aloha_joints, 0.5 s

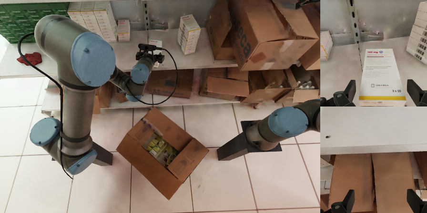R joints -74 -54 -111 -78 84 14, 372 -538 423, 49 1 -87, 0 -100 -1, 88. L joints -129 -125 -125 36 113 -15, 479 55 90, 85 -18 -50, -21 -98 0, 87. Camera -210 27 853, 42 0 -91, -4 -100 -1
[-2.246, -2.175, -2.186, 0.620, 1.974, -0.257, 0.99, -1.290, -0.939, -1.934, -1.360, 1.464, 0.245, 1.00]

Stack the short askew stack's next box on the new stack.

[-2.247, -2.177, -2.185, 0.620, 1.974, -0.256, 0.76, -1.290, -0.939, -1.934, -1.360, 1.464, 0.245, 1.00]
